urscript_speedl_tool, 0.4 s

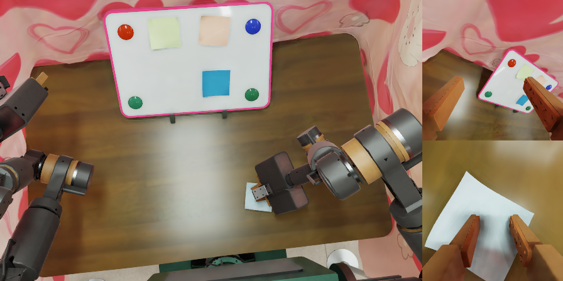R 128 1115 49, -46 87 -19, -39 -1 92, 26. L -351 760 244, 11 65 75, 82 -49 30, 53. Camera 1132, 0 98 17, 100 0 0

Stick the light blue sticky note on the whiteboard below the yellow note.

speedl(in_tool([-0.007, -0.029, -0.004, 0.04, 0.01, -0.05]), a=5) # right
rq_move(163) # right
speedl(in_tool([0.000, 0.000, 0.000, 0.00, 0.00, 0.00]), a=5) # left
rq_move(71) # left
